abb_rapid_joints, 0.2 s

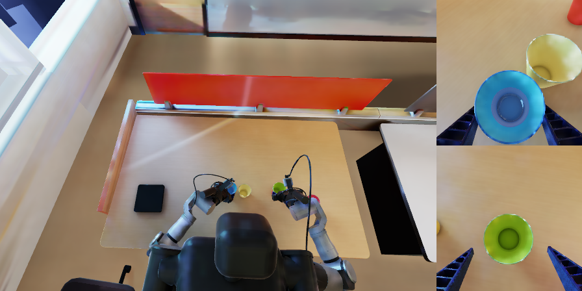R joints 0 -47 5 -119 -38 65 -77, 381 -315 126, 56 12 -82, 21 -98 0, 102. L joints -17 17 -30 -98 27 52 105, 394 -17 72, 47 -55 -69, -76 -64 0, 72. Camera 48 41 1337, 45 2 -89, 4 -100 0
T_ROB_R: MoveAbsJ [-0.4,-47.1,5.3,-118.7,-38.4,65.0,-77.5], vmax, fine, tool0;
T_ROB_R: g_MoveTo 101.9;
T_ROB_L: MoveAbsJ [-16.8,16.6,-30.2,-98.1,27.2,51.5,105.4], vmax, fine, tool0;
T_ROB_L: g_MoveTo 72.2;

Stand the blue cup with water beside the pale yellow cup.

T_ROB_R: MoveAbsJ [-3.9,-44.5,8.4,-112.4,-36.6,62.6,-79.0], vmax, fine, tool0;
T_ROB_R: g_MoveTo 98.8;
T_ROB_L: MoveAbsJ [-18.1,18.1,-33.2,-96.0,27.0,48.5,102.5], vmax, fine, tool0;
T_ROB_L: g_MoveTo 93.7;
